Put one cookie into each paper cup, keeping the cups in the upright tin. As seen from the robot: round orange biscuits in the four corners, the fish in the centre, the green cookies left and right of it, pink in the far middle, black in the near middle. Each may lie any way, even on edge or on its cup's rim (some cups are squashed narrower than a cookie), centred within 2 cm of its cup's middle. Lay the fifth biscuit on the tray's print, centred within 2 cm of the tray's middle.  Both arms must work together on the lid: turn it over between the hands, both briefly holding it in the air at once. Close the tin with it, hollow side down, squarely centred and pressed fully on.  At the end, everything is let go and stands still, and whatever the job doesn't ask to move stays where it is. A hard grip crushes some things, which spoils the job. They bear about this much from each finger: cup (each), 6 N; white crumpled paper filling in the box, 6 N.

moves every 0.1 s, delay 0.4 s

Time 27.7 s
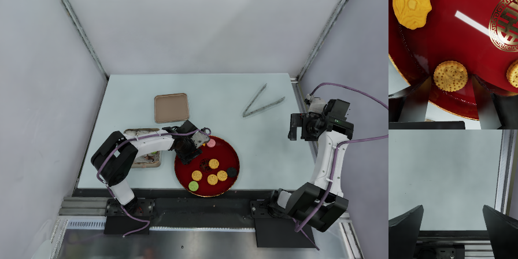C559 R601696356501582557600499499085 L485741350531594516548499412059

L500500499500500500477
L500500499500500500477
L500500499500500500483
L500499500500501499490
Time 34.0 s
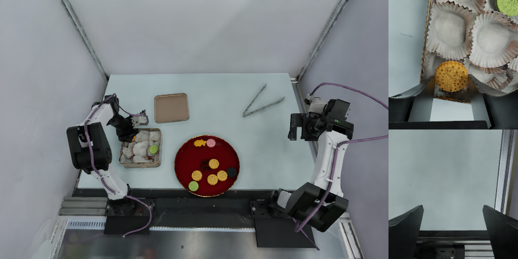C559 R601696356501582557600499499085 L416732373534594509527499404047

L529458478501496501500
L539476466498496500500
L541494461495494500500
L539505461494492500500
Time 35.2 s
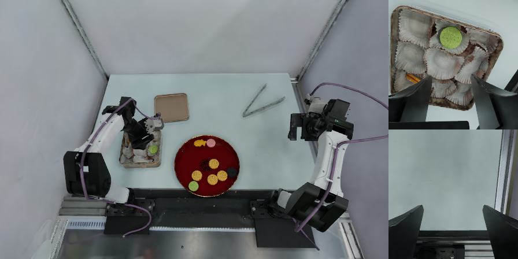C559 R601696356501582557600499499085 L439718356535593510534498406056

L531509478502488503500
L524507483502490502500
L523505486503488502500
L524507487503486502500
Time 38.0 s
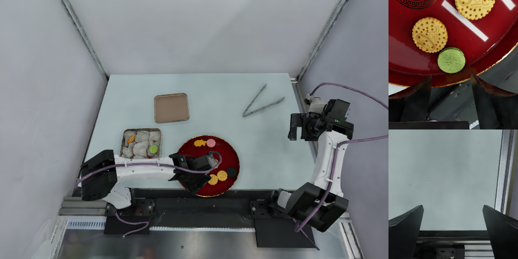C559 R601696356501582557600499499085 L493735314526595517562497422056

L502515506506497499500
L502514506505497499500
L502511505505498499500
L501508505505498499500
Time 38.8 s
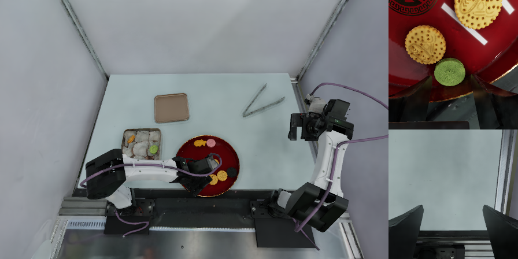C559 R601696356501582557600499499085 L494740315527595518563496422056

L500506504504498500500
L500504503503498500500
L500501503
hold
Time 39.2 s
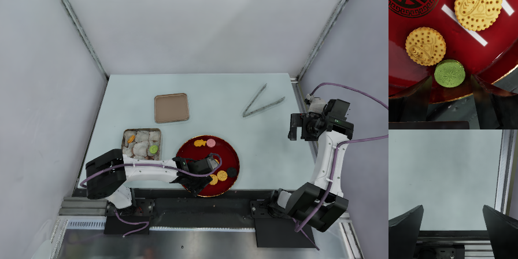C559 R601696356501582557600499499085 L494740315527594519563498423056

hold
hold
hold
hold
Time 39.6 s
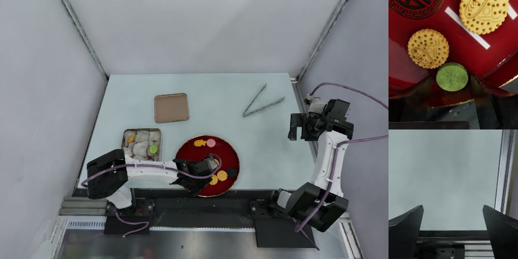C559 R601696356501582557600499499085 L494741316527594522565500424056

L500500499500501500476
L500500499500501500476
L500500499500501500482
L500500499500501500491
L500500500500500500491
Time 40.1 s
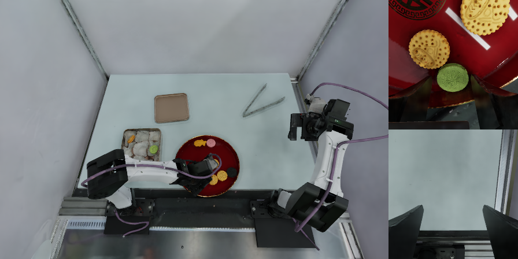C559 R601696356501582557600499499085 L494741316527594523565500424046

L500500500500500500491
L498478501500502500490
L496456502
L483443510500506500490
L472436518500509499490
L458455522499511500490
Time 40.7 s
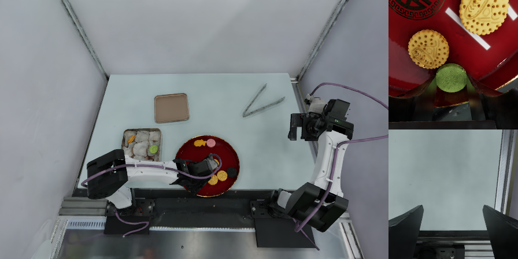C559 R601696356501582557600499499085 L494741316526594522564500424042

L449476521498513504490
L451490516497515504490
L452497513496517504490
L453498513496518503490
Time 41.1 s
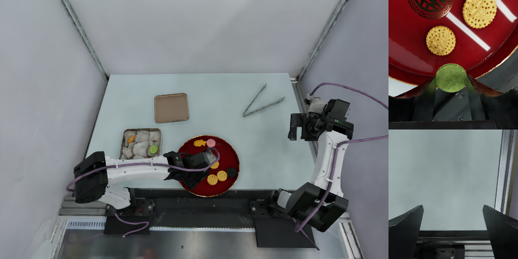C559 R601696356501582557600499499085 L489725321531592524562500422042

L457495514497519502490
L459495513498520501490
L459495512497521500490
L459496511497520500490
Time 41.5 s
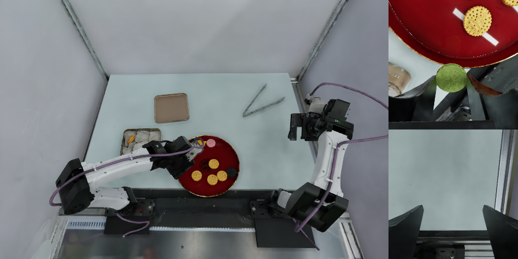C559 R601696356501582557600499499085 L474722329529593522556502417042

L460495512497521499490
L462495511497522498490
L464492512497522497490
L466490515498522497490
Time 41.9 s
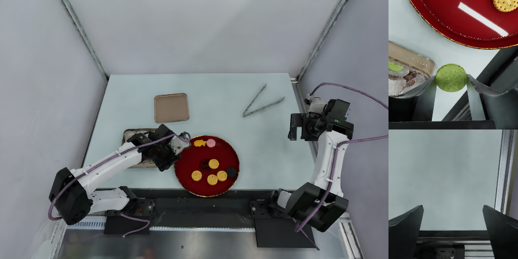C559 R601696356501582557600499499085 L461721336529594519547503412042

L468489517499522496490
L469490517499521496490
L468490516499520495490
L468489517498520495490
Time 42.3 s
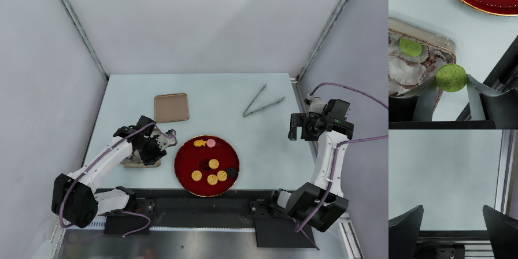C559 R601696356501582557600499499085 L446721342529595513536502407042

L469489517499519495490
L469492517499518494490
L469495516499517494490
L469497515499515494490
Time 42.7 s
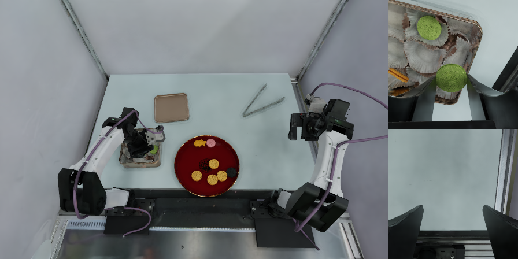C559 R601696356501582557600499499085 L433719349529595509524502403042

L478509512499513494490
L487517507499512494490
L495522504499510494490
L498523504500507494490
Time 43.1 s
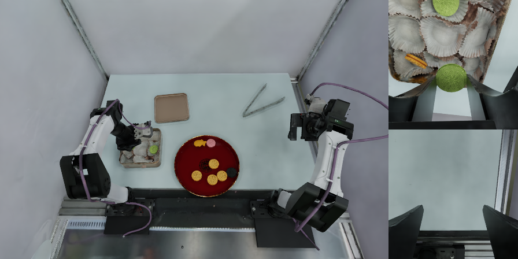C559 R601696356501582557600499499085 L420719356529596505512501401042

L499518502500504494490
L502516500500503494490
L503513500500501494490
L505513498500501494490
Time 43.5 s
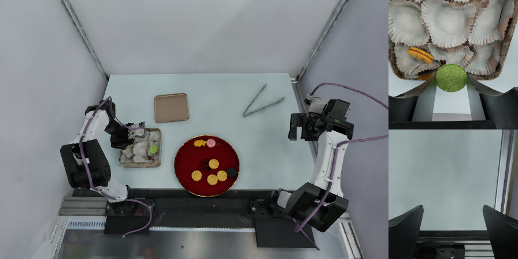C559 R601696356501582557600499499085 L414726359530596501503500400042

L505512498499500494490
L506514496498500494490
L506516496498500494490
L505519496498500494490
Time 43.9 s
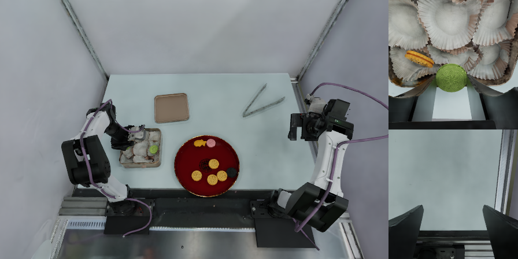C559 R601696356501582557600499499085 L414728359530596501501501400042

L505519496498500494490
L505517496498500494490
L505515496498500494490
L505513497498500494490
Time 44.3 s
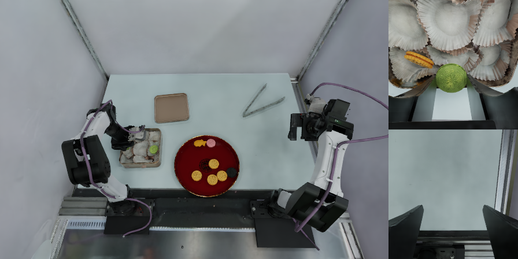C559 R601696356501582557600499499085 L414729359530595501501501400042

L505512497498500494490
L505507497498500494490
L504500498499500495490
L505497498500500496490
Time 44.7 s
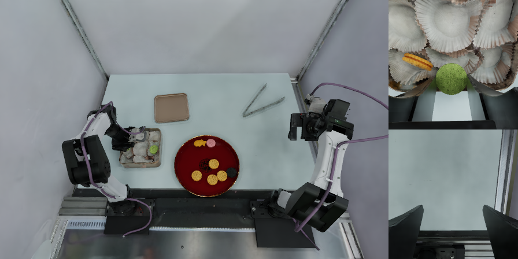C559 R601696356501582557600499499085 L414733359530595501501501400042

L504497498
L503498497
L501498497
L500498497
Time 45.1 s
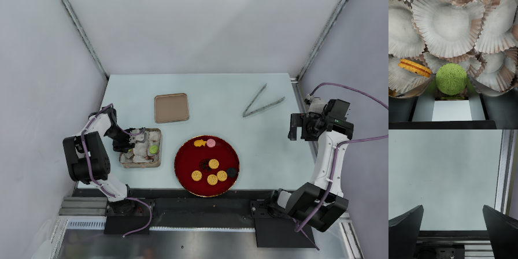C559 R601696356501582557600499499085 L414734359533594501501501400042

L500498498
hold
hold
hold
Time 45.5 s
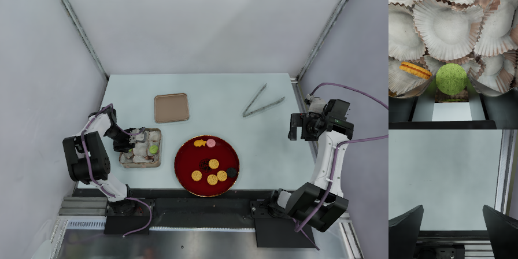C559 R601696356501582557600499499085 L415734359535594501501500400042

L499499501
L499499501
L499499501
L499499501
